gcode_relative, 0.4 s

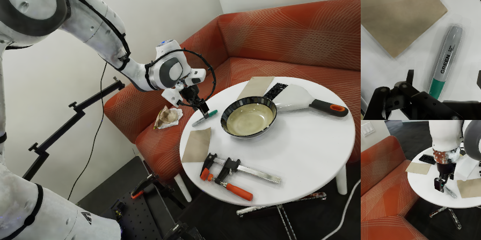R 520 265 41, -4 -3 -100, 2 100 -3, 88. Camera 307 -401 573, 14 80 -58, 76 -46 -45

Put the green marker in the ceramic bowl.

G91 G1 X0.2 Y0.4 Z-11.5 A0.8 B-1.1 C-8.5 S87.7
